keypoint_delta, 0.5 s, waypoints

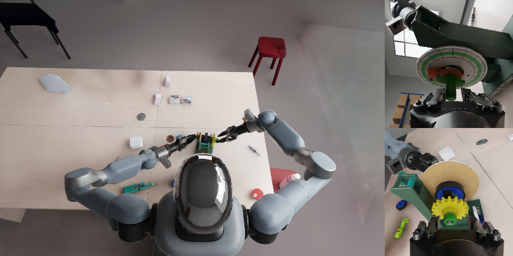R 164 1125 611, -79 61 -8, 18 36 92, 50. L 21 1136 628, 82 14 56, -4 98 -19, 30. Camera 1247, 1 85 52, 100 -1 0

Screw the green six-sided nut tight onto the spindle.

R499503465495516545498468563 L504468509494551462501555497
